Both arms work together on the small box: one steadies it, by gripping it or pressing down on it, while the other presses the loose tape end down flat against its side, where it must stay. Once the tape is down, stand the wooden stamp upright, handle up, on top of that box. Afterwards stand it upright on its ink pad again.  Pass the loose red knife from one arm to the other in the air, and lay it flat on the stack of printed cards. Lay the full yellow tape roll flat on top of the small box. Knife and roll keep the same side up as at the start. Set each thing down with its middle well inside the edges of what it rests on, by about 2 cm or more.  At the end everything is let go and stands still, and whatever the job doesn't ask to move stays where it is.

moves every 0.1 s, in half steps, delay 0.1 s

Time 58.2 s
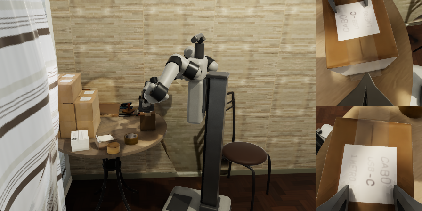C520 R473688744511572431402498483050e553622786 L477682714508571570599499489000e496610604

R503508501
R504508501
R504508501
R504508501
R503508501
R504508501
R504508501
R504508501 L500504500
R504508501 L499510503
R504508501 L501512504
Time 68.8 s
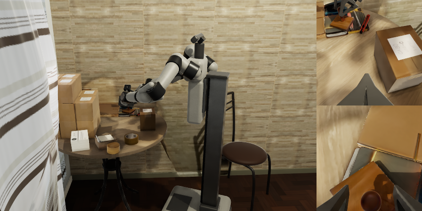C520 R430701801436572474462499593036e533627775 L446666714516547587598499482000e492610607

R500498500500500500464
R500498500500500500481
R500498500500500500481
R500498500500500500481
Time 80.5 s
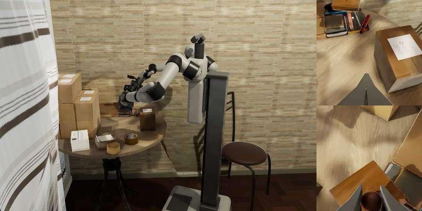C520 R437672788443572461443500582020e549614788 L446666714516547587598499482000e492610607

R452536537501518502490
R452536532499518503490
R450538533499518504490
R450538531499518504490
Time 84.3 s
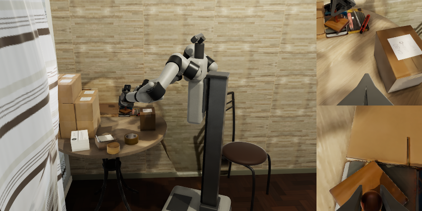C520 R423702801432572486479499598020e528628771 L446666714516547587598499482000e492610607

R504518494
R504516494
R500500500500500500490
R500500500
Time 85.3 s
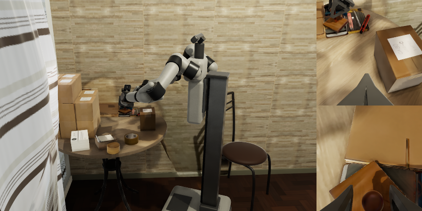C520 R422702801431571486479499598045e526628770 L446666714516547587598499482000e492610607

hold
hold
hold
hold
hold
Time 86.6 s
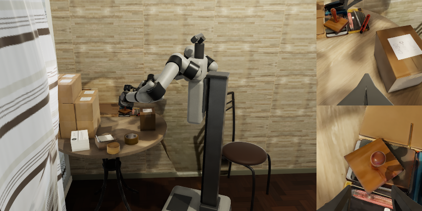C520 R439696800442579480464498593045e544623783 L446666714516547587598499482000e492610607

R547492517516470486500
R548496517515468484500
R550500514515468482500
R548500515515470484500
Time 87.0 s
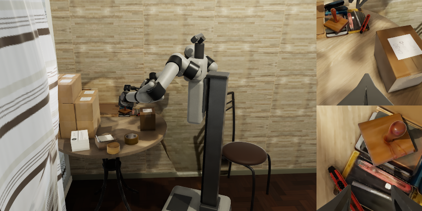C520 R449697803457587477445494583045e547617787 L446666714516547587598499482000e492610607

R543502514515470484500
R543504512515468484500
R533514509515468482500
R527522511515470482500
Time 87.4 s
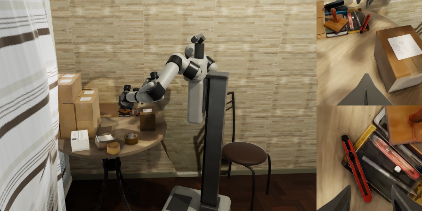C520 R457699804470593478429493570045e548614788 L446666714516547587598499482000e492610607

R514530510514474484500
R502532495510474486500
R497528491507478489500
R496520495505484492500
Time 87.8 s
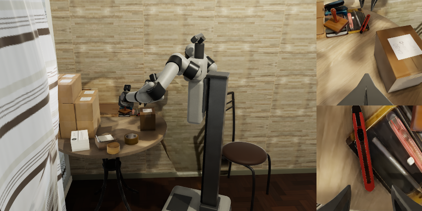C520 R461706806485597483416497555045e544615785 L446666714516547587598499482000e492610607

R497514499506488494500
R497512499504490494500
R496510499504490494500
R497512499504490494500
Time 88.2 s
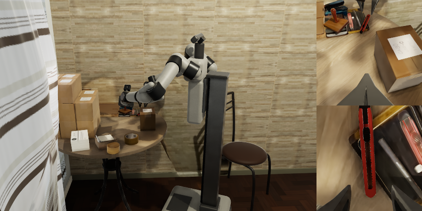C520 R461709806490598486413498549045e541617783 L446666714516547587598499482000e492610607

R496508499502490495500
R494502502503492497500
R494498502
R496496501
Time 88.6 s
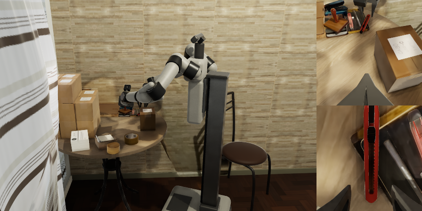C520 R461712805494599487410500544045e538618782 L446666714516547587598499482000e492610607

R498496501
R499496503
R499496503
R499496503
R499496503
R499496503
hold
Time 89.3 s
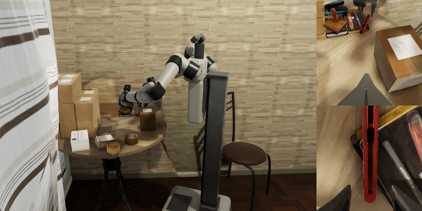C520 R461712806494599488410500544045e538618781 L446666714516547587598499482000e492610607

hold
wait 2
R503504501
R503510503
R503512503
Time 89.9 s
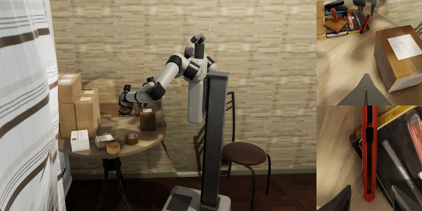C520 R461712806494599488410500544045e537618781 L446666714516547587598499482000e492610607

R503514501498502501500
R504516499
R506518500
R506518498
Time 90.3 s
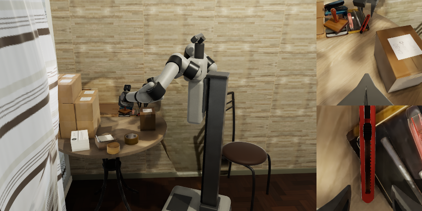C520 R461714807494599487410500544045e536619780 L446666714516547587598499482000e492610607

R501516497
R499514498
R499514498
R501514497
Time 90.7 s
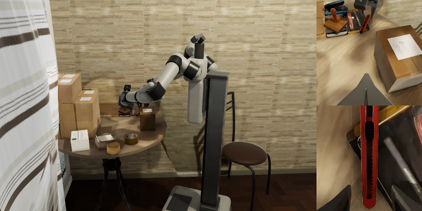C520 R461716807494599487410500544045e535621779 L446666714516547587598499482000e492610607

R501514497
R501514497
R500514500
R500500500
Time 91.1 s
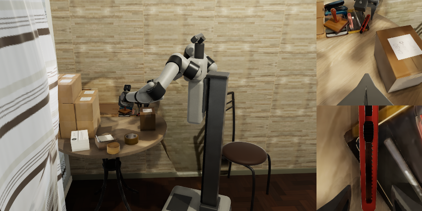C520 R461718807493599487410500544045e534622778 L446666714516547587598499482000e492610607

R500500500
hold
hold
R502500499
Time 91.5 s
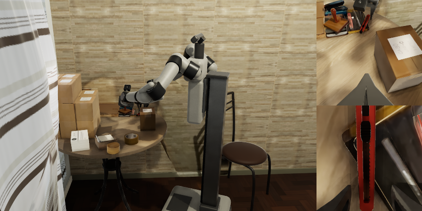C520 R460718807493599487410500544045e533622778 L446666714516547587598499482000e492610607

R502496499
R500494500
R501498496
R501498497
hold
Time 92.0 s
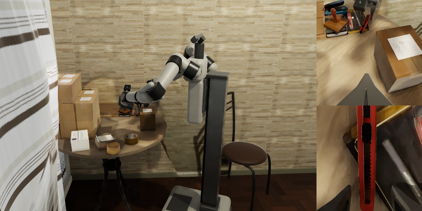C520 R460717807493599487410500544045e534622778 L446666714516547587598499482000e492610607

hold
hold
hold
hold
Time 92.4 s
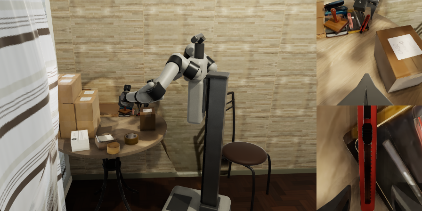C520 R460717807493599487410500544045e534622778 L446666714516547587598499482000e492610607

hold
R500500500500500500460
R498498501500500500460
R498498501500500500469
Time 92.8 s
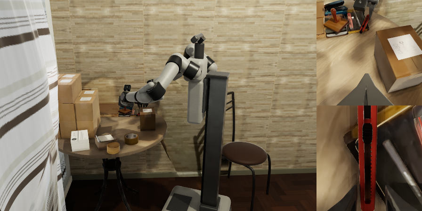C520 R460717807493599487410500544017e534622778 L446666714516547587598499482000e492610607

R500500500500500500484
R503500501500500500484
R501500502500500500484
hold
hold
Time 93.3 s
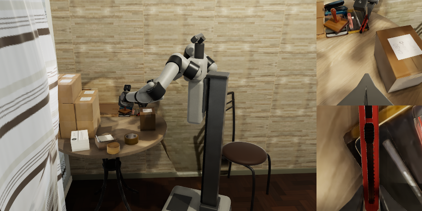C520 R461717807493599487411500545017e534621778 L446666714516547587598499482000e492610607

hold
hold
R501468497 L500498500503500501540
R501438496503498501490 L500498500503500501540
R499444503 L501498502500500500532
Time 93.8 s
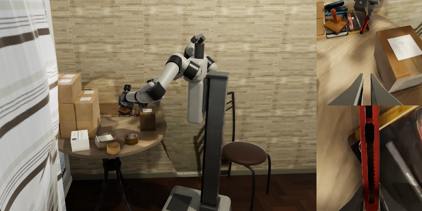C520 R461714804494599486410501543017e536619780 L446665714516546587598500482029e492610607

R497438514503498501490 L500500500500500500511
R503434501500496500490
R502424489499494498490
R497440497
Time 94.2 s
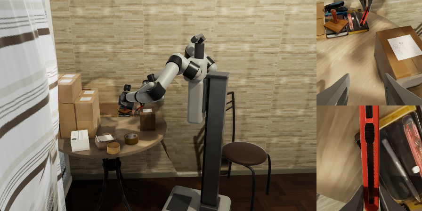C520 R461704805494599487409499541017e541613784 L446665714516547587598500482040e492611607

R498438501501498502490
R503434490500496500490
R503428486499494498490
R497446497
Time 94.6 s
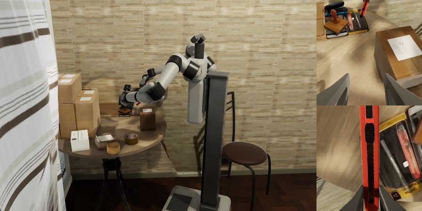C520 R460690803494599487407499537016e545605787 L446665714516546587598500482040e492611607

R495446487500496500490
R498442471497494499490
R500448466497492499490
R492446460501494502490
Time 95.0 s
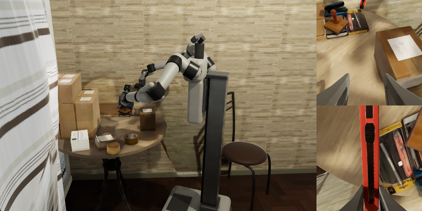C520 R459681800494599487406499534016e546600789 L446665714516546587598500482040e492611607

R495454451500494500490
R496468448497494499490
R493478445499494498490
R493486432499494498490
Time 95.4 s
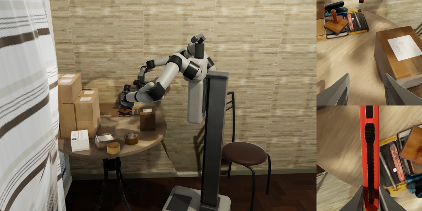C520 R458673791494599488405498531016e547596789 L446665714516546587598500482040e492611607

R491488422497492499490
R486490420498492501490
R487494422498494501490
R488496419500494500490
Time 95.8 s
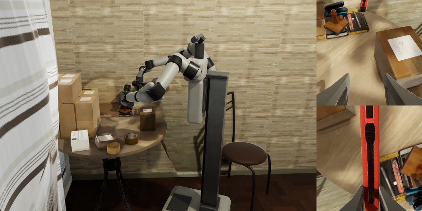C520 R456672779496599487404499527016e545595788 L446665714516546587598500482040e492611607

R490496442
R488494443501494502490
R486496437501494502490
R487498428500492500490
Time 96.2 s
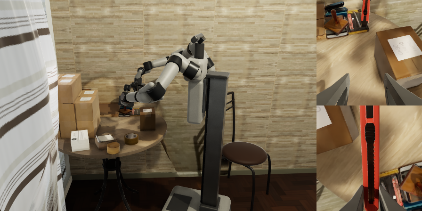C520 R455672767496599487403500524016e542596786 L446665714516546587598500482040e492611607

R488496436498492501490
R491494450e485512493
R493496458500496500490
R497498461
